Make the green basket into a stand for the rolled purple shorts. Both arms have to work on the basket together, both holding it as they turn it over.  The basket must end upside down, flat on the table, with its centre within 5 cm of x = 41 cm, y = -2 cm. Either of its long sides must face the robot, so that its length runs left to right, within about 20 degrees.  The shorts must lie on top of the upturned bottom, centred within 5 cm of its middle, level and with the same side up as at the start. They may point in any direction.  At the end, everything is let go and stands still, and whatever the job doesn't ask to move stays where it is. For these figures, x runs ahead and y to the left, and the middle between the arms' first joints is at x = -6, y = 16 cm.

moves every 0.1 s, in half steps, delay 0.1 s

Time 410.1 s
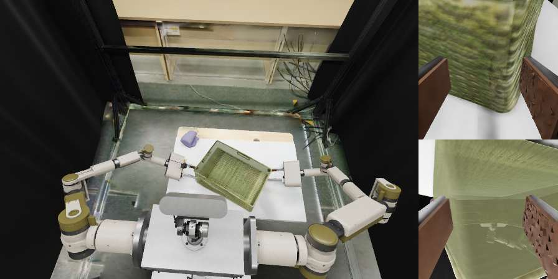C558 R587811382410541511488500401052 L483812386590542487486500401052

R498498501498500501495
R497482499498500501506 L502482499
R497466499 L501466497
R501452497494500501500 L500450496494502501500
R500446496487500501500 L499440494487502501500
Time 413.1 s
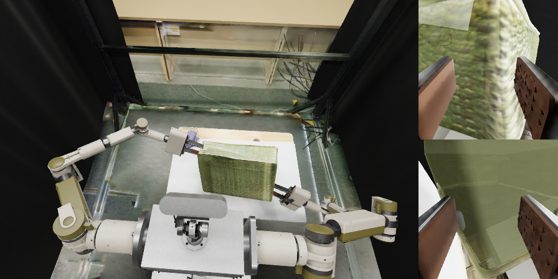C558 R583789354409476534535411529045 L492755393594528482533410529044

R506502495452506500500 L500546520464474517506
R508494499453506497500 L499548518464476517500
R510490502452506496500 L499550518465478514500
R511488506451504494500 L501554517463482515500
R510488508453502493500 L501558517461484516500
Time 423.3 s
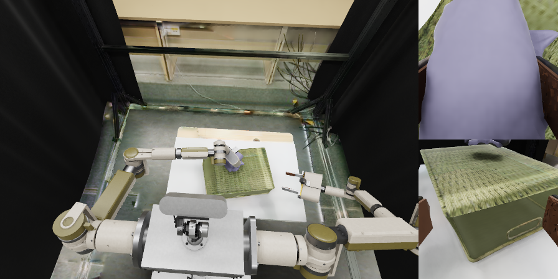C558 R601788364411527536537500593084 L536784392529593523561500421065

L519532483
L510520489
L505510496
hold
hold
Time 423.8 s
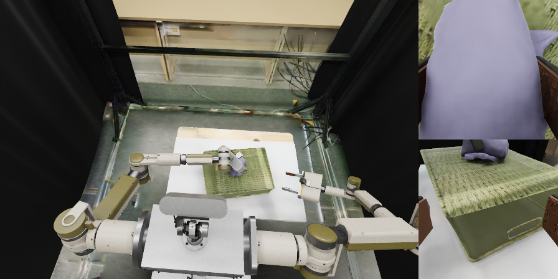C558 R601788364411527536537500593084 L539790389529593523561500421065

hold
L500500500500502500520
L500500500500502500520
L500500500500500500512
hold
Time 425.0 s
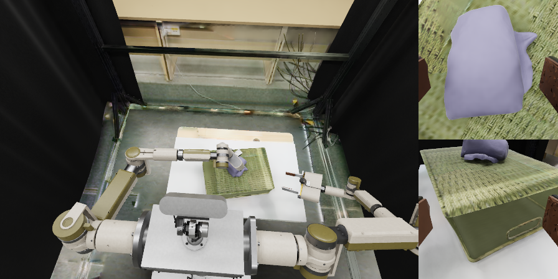C558 R601788364411527536537500593084 L537778387530593522561499421084

L443408506
L447424509
L455436507
L476464504
L493488503
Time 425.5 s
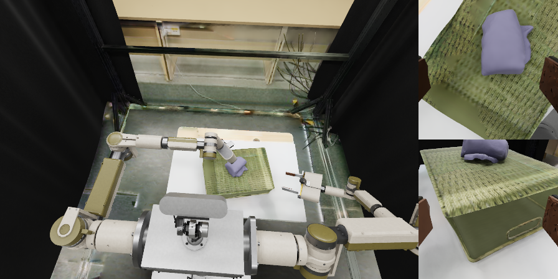C558 R601788364411527536537500593084 L525758388530593523561500421084

hold
hold
hold
hold
hold
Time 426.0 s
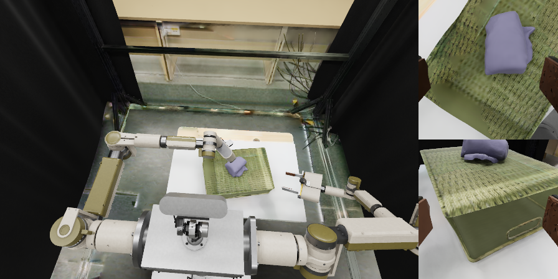C558 R601788364411527536537500593084 L524757388530593523561500421084

hold
hold
hold
hold
hold
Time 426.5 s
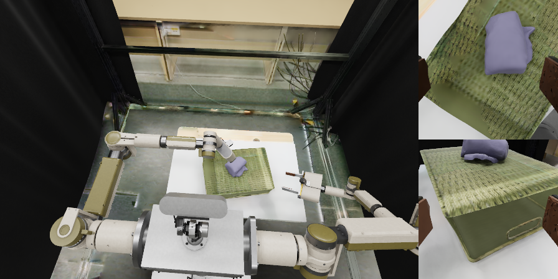C558 R601788364411527536537500593084 L524757388530593523561500421084

hold
hold
hold
hold
hold
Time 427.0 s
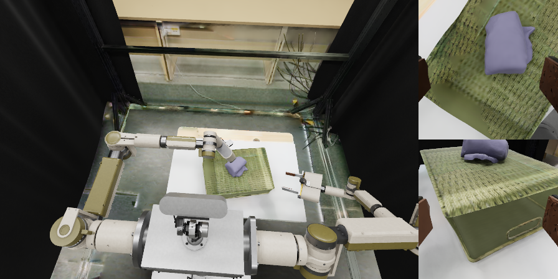C558 R601788364411527536537500593084 L524757388530593523561500421084

done
